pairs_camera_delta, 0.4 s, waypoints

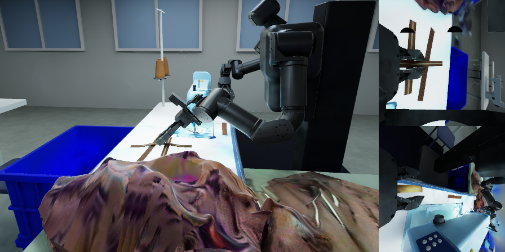R 235 -154 1640, 3 89 -45, -100 1 -4, 49. L -128 64 1124, -71 67 22, 0 -32 95, 24. Camera 446, 0 -95 -32

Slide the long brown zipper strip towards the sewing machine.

R: rotation rx=+0.0 ry=+0.1 rz=-0.1 grip=-1 | L: position x=+127 y=-9 z=+22 rotation rx=-0.1 ry=+12.7 rz=+3.8 grip=-13
